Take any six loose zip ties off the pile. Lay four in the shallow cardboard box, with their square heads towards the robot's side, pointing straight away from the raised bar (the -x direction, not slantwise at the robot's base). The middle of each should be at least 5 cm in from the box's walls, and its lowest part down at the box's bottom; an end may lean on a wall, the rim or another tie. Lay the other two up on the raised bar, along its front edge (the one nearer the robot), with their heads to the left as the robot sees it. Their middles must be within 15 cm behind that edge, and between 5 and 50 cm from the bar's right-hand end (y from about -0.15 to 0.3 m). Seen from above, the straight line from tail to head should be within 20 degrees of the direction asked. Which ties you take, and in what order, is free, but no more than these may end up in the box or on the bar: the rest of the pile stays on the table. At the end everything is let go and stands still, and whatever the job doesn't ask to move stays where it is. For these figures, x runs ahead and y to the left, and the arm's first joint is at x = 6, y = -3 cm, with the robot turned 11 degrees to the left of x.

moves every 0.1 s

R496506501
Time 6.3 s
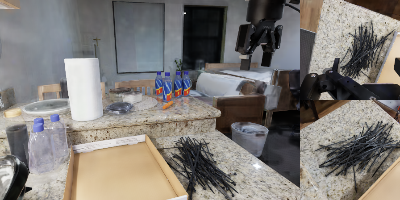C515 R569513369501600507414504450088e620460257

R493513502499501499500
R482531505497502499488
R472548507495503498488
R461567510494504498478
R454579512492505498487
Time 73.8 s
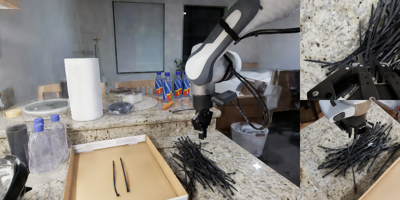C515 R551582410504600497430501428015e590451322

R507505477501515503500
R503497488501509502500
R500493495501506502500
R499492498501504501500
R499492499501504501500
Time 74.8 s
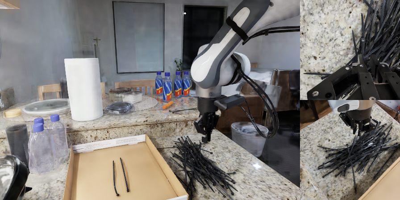C515 R552582406502600498423500436015e591450317

hold
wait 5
R499507501
R500513501
R500524501499499500500
R500534501
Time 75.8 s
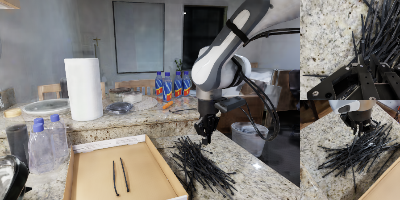C515 R553584405501600499423500436015e591450319

R500534502
R500530502
R500519503
R500510504
R500504504
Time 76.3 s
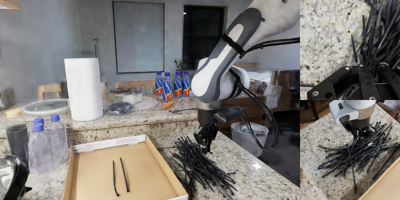C515 R553593405501600497423499436015e589452324

R500502504
R500502504
R500502504
R500502504500498499485
R500502504500498499485
R500502503500499499489
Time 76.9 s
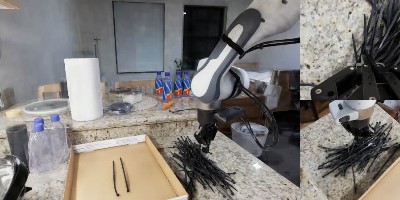C515 R553593406501600498424500435003e589452324

R500501502
hold
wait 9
R501497499
R501495499
R504491495498500498497
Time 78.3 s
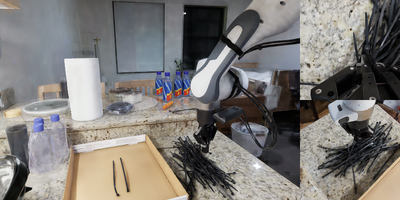C515 R552593406502600498424500435003e589452325

R508488492496500496497
R517484481495500496497
R525481472496500496497
R534480463498500498497
R540479455
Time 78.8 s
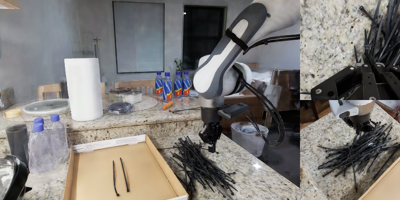C515 R559590400506600493423500436003e591450319

R538469457505498504497
R533458461509498508497
R522456472512498511497
R513459480513498511497
R507473486510498509497
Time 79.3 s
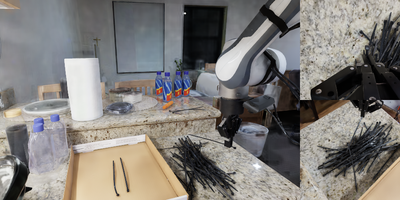C515 R568578391500600500423500436003e599447299

R504485490507498506497
R501494494504498504497
R500498497503498503497
R499499499502498503497
R499499499502498503497
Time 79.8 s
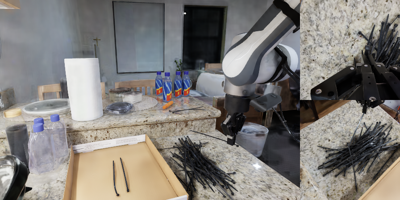C515 R568576389497600504423500436003e601447292

R499499499502499502497
R501498499
R501498499
hold
hold
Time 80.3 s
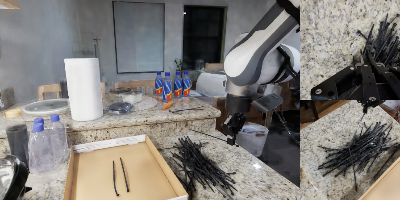C515 R568575389496600505424500435003e602447290

hold
hold
hold
hold
hold
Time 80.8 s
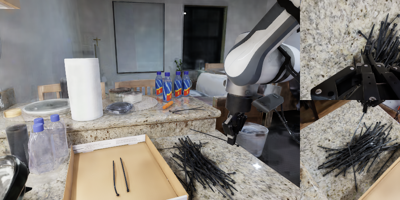C515 R568575389496600506424501435003e602447290

hold
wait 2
R494501500
R488500498499502500497
R470499495499505500497
R454499492499508500497
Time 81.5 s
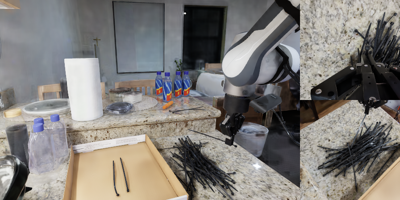C515 R565575388496600506423501436003e601447290

R434497489499511500497
R420497487499513500497
R412497486499514500497
R409497485498515500497
R409498485498516501497
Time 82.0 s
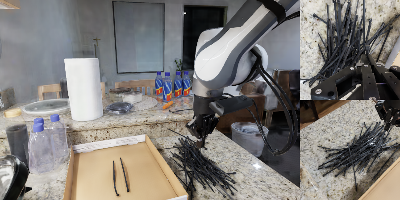C515 R537573382496600508415501448003e595447293

R409498486497516500497
R410499486497516500497
R411499487497516499497
R413503487497515498497
R415506488497515498497
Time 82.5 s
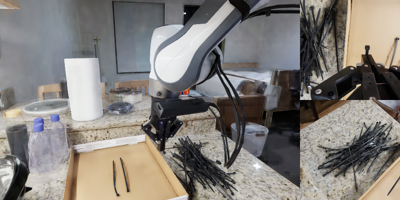C515 R504572375495600509407499463003e587448304

R427520492497513497497
R439532496497512497497
R460548501497509497497
R475560505497506497497
R485565508498504498497
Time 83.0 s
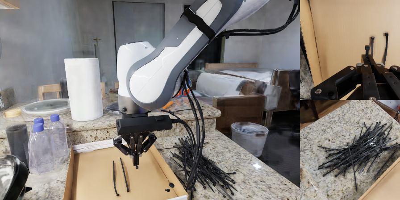C515 R487584372497600506404499473003e576454321

R490565510500503499497
R493553509
R494541507
R494524506
R495511506
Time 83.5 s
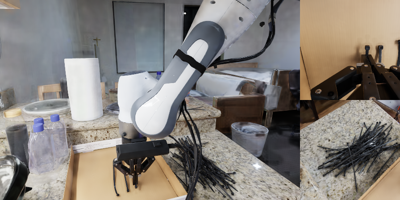C515 R486600373497600504404498474003e570461331

R496504506502502498514
R497502506502501498512
R499501505502501498510
R500500504502501498500
R501501503501501498500
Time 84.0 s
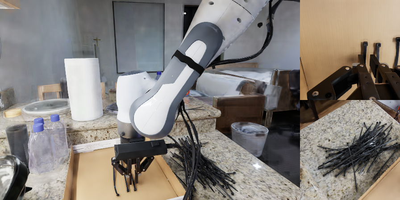C515 R484600374496600505404498474015e569461332

R501501503
R502501503
R502502502501501498500
R502502502501501497500
R502502502501501497500
R502502502
R501501501
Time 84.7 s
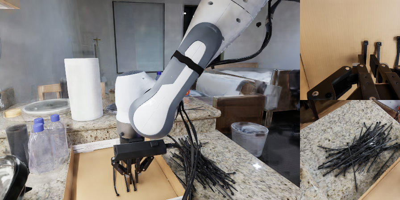C515 R484600374498600506403499474015e569461332

hold
hold
hold
R500493500
R501486500
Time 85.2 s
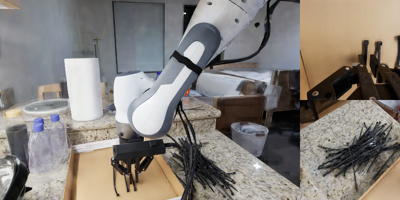C515 R484600375499600506403501475015e569461331

R502466500
R504447500500499501500
R515434505498493501500
R528429512497487500500
R549444526496477499500
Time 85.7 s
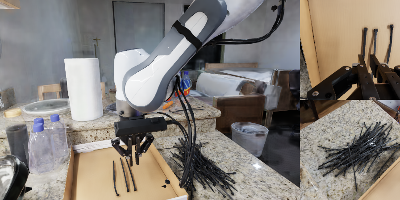C515 R487583379499600505405501469015e574456325

R564462536495470499500
R575482542494464498500
R580495544493461497500
R581501544493460497500
R578502543493459497500
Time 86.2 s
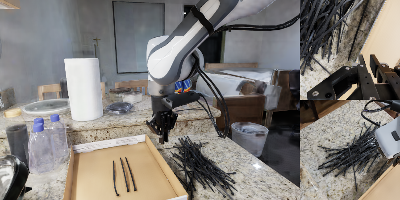C515 R514577398505600499427503432015e583453323

R575502543494459497500
R572503543494459496500
R564508542496460496500
R557514540496462495500
R539518530497470497500
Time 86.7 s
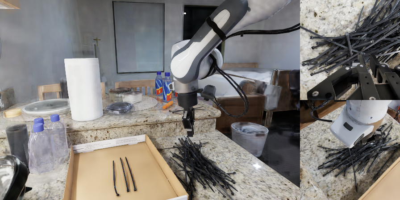C515 R541579414513599497465502406015e587454328

R525519520497477498500
R510513511498486500500
R501507507500491501500
R498502505500494502500
R497500504501495502500
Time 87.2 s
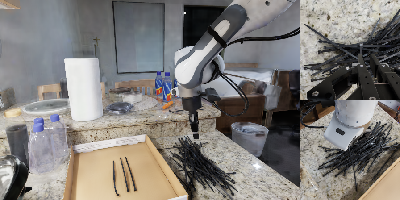C515 R546583417516599496477500403015e588455332

R497500504501496502500
R498500503501497502500
R498501502501497502500
R498501502
hold
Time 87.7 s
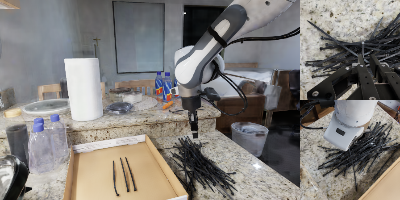C515 R545583418515599497481500402015e588455332

hold
R500501498
R500501498
R500501498
R501500498
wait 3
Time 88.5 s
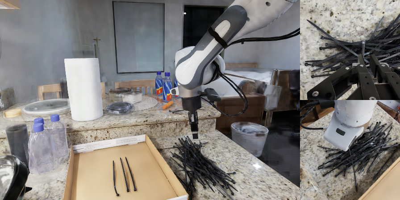C515 R545583418515599498481500402015e588456333

hold
R500505499
R501511499
R502523499
R504533500
R505533501
R505529503
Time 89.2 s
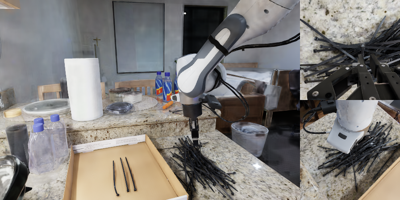C515 R546591417513599497482500402015e588457335

R504519504
R502510504
R502505504
R501505503
R501505503
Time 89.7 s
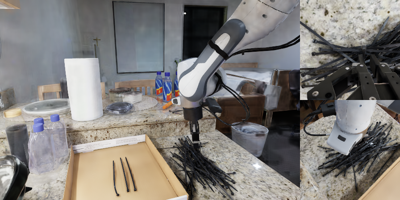C515 R547593417513599497482500402015e588458337

R501505503
R500504503500501498485
R500503502500501499485
R499501502500500499488
R498498503
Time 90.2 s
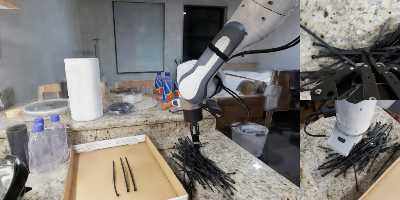C515 R547595417515599497481500402004e587459338

R499498502
R499498501
hold
hold
hold
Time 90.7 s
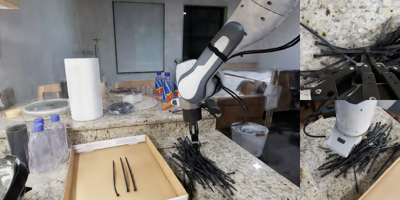C515 R546595418515599498481501402004e587459338

hold
R501499499
R501499499
hold
hold
R500499499
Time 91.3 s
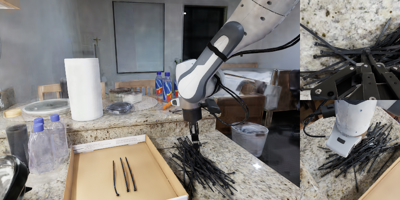C515 R547594418515599497481500402004e587459338

R500497499
R505496498
R510495497
R524492493
R537489490
R550486485
R557483480
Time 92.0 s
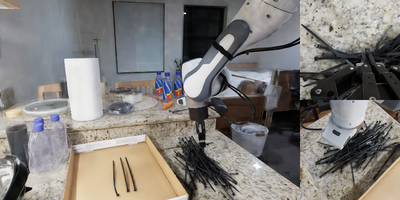C515 R556593417517598496480500402004e589457335

R558482477
R557481476501499503496
R554480476502499504496
R552479477503499506496
R541471480505499512496
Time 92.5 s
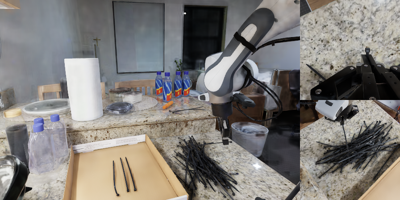C515 R576588412516599495480498402004e594452324

R531462483506499519496
R519461487507498519496
R512464490507498517496
R506477492506498511496
R503489492505498506496
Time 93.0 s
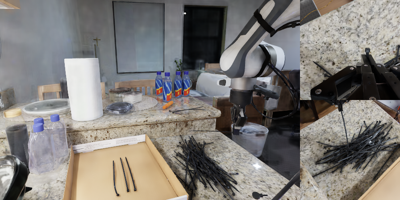C515 R582576410497600499480498402004e597448311

R502496492503499503496
R501500494503499502496
R501500496503499503496
R501499497503499503496
R502498497503500502496
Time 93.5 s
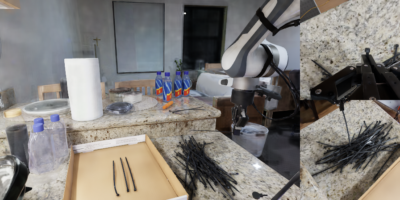C515 R582576408495600500481499402004e597447309

R503498498
R502498499
hold
hold
hold
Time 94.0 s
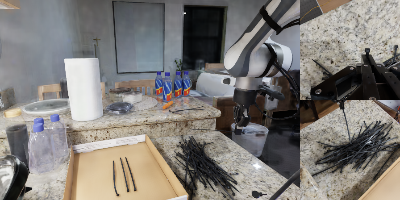C515 R583575408495600502481501402004e597447307

R499501501
R499501501
R499501501
hold
hold
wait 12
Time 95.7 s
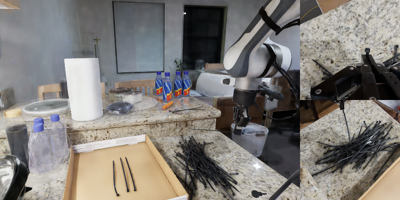C515 R583576408495600502481501402004e597447307

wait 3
R494500497500502500496
R489500495500504500496
R472499489500509500496
R458498483500514500496
R440497475500519500496
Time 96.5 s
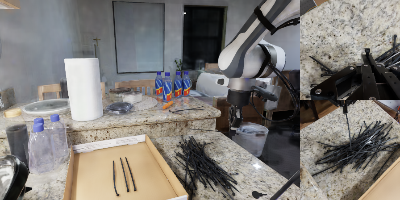C515 R575576406494600501472499404004e596447307

R428495468500523499496
R423494464501525499496
R423493462501527499496
R425493462502528499496
R427493463502528500496
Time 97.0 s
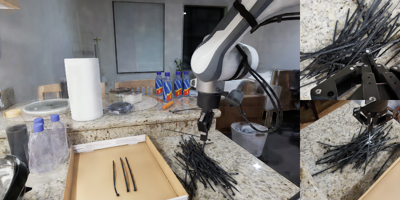C515 R544575395495600502444499417004e591447303

R427493465502528500496
R426492467502528500496
R425493469501528500496
R424495471501528499496
R425500473500527499496
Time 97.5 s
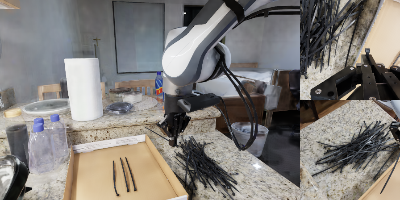C515 R514572382495600505419499442004e587448303

R426505474499527498496
R438519480498523498496
R448531485498519498496
R468547493498513498496
R480558500498508499496
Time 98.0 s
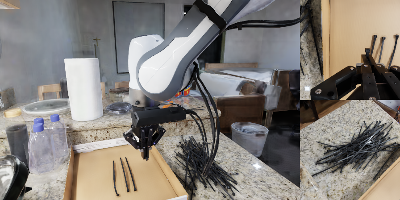C515 R494579374497600506407500463004e581452317

R490564504499504499496
R495565506
R497552505
R497540504
R497522503
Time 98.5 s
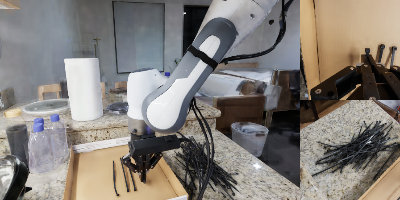C515 R492599375497600503406498466004e576459333

R498510503
R500502503503500499514
R501500503503500499512
R503498503503500498510
R503497502
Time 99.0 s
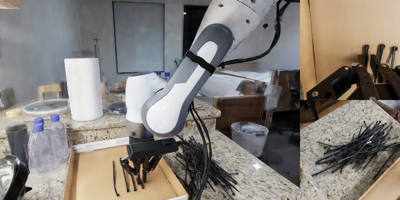C515 R491601375497600504406499466016e574461335

R503497501
R504497501
R505497501
R506498501
R506498501
R505497500
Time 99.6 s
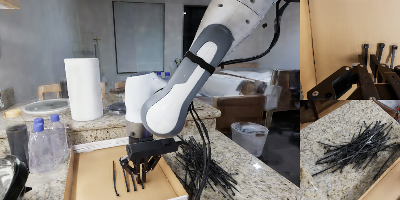C515 R491600376497600505406499466015e574461334

R505497500
R504497499
R505498499
R504500498
R503501498
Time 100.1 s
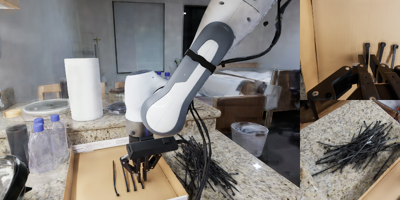C515 R491600376498600506406500466015e574460333

R502501498
hold
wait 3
R499493500
R500487500
R500470499499500500512
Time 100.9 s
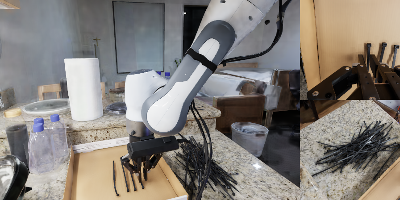C515 R492598376499600506406501466016e575459332

R500455497498500500512
R500448496497499500527
R500446498497498500518
R500450498497498500535
R499453499496498500527
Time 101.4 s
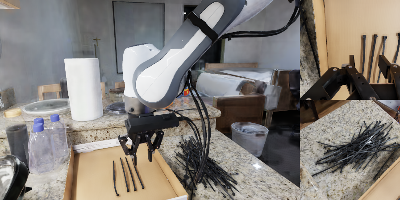C515 R492581375500600505405502468048e579453321

R498455499495498501535
R497455499495497501527
R497462499495497501527
R496468499496497501519
R495480499496497501510
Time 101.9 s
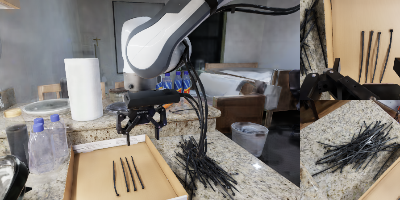C515 R493567375502600504405503468088e582450313

R495490499496497502500
R495496499496497502500
R495499499496498502500
R495499499496498502500
R494499499497498502500
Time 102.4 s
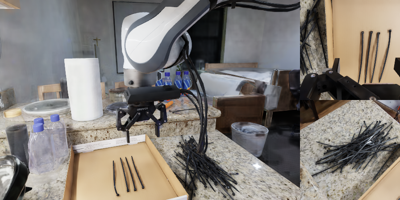C515 R493565375501600502405502467089e583450312

R494499500497498502500
R495500501
R496501501
R497502500
R498502500
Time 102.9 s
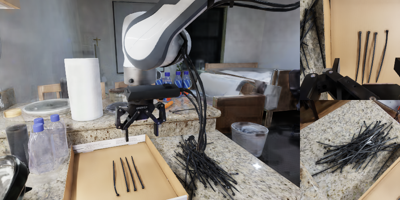C515 R492564375500600500406500466089e583450312

R498502500
hold
hold
hold
hold
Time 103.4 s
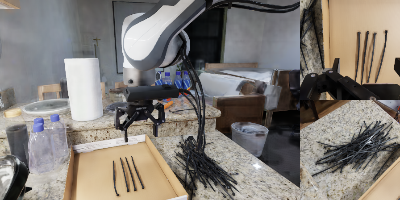C515 R492565375499600500406499466089e582450313

hold
hold
hold
hold
hold
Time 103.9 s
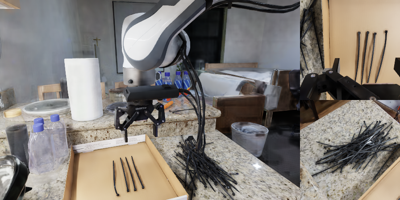C515 R492565375499600500406499466089e582450313

hold
hold
hold
hold
hold
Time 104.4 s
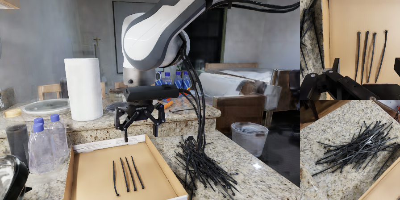C515 R492565375499600500406499466089e582450313

done
